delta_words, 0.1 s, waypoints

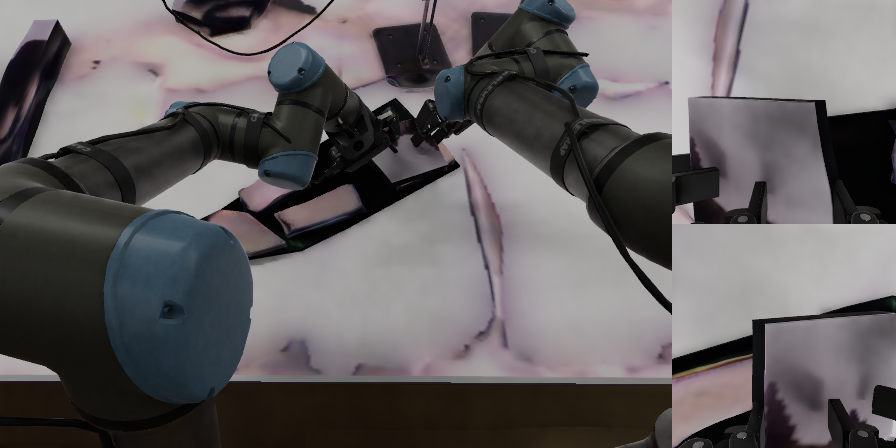R 166 718 616, -49 86 -11, -79 -50 -35, 44. L 79 717 582, 47 87 18, -81 50 -31, 44. Camera 862, -1 86 51, 100 1 0

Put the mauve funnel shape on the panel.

R left 1 down 11 away 19 cw 2 close 1 L right 1 down 9 away 20 cw 2 close 1
